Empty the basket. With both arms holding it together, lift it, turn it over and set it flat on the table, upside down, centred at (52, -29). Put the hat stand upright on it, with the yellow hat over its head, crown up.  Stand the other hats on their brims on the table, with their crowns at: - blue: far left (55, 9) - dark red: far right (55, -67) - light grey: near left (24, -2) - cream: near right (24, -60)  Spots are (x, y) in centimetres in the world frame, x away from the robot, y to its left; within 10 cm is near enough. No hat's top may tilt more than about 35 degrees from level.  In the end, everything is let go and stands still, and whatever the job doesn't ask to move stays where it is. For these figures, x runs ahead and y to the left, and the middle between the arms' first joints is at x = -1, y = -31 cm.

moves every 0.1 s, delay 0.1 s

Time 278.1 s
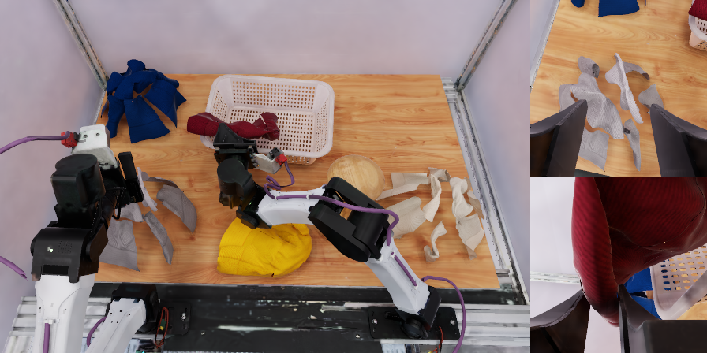C559 R470691397505498600511599502026 L422668348485546588599500516059

R500503501
R500503501
R500503500
R499504500
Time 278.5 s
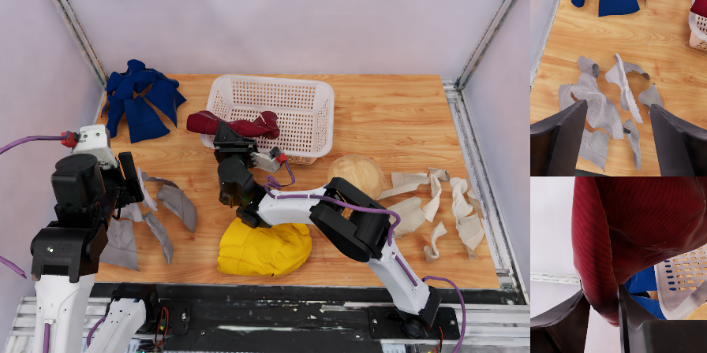C559 R471690397505497600510599502026 L422668348485546588599500516059

R499504500
R500505500
R500505500
R500506500
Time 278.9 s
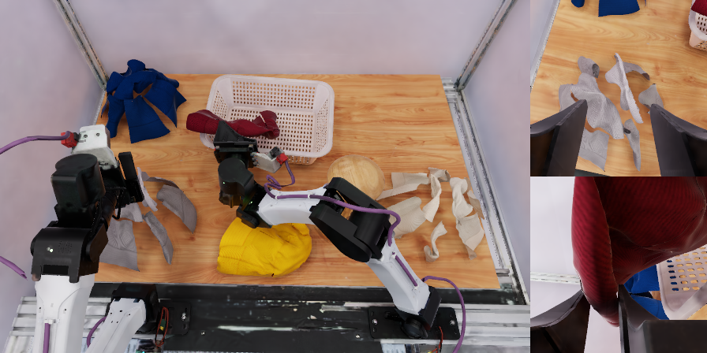C559 R471689397505497600509600503025 L422668348485546588599500516059

R500506500
R500506500
R499491500498499498490
R500476500497498498490
R500462500495498497490
R501444500495497499490
R508432500495497500490
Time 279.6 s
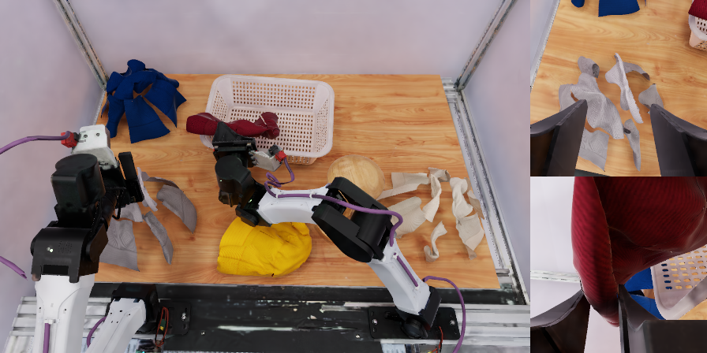C559 R470688397504500600514599499025 L422668348485546588599500516059

R515433501495497499490
R523448502493497490490
R527462503491496482490
R530472503490494476490
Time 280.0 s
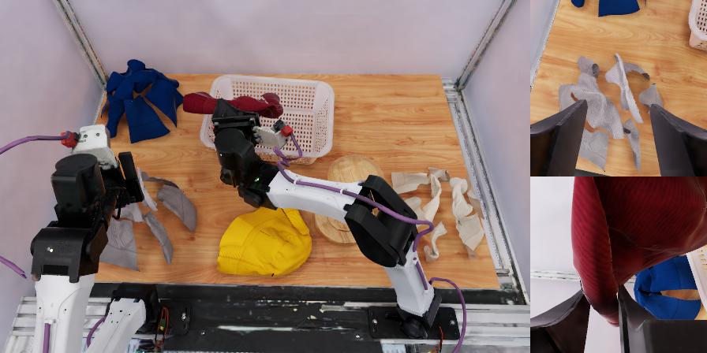C559 R473669398501503600515599497025 L422668348485546588599500516059

R533475501490493472490
R537474500490492470490
R539472499491492470490
R541473499491491470490
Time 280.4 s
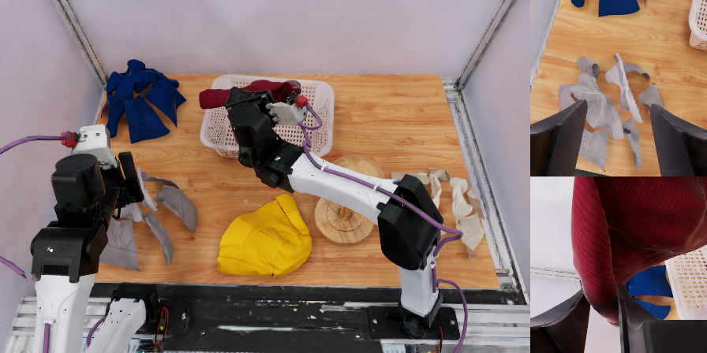C559 R482662400497512599538592490025 L422668348485546588599500516059

R542477498492490470490
R540483496493491469490
R537487495494492468490
R534489494495493468490
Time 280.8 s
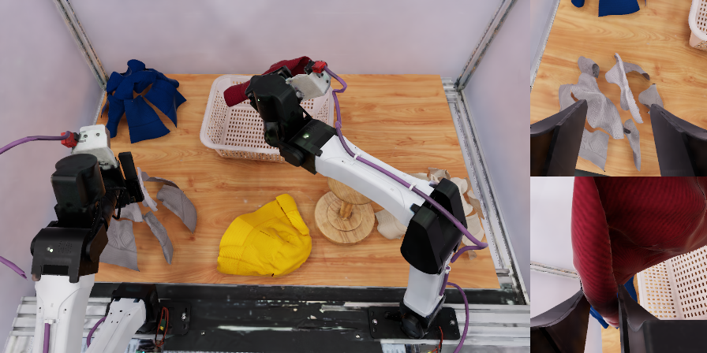C559 R494656402494519598561578488025 L422668348485546588599500516059

R533488494497494469490
R535488494498494469490
R538486495499495469490
R539484496499495470490
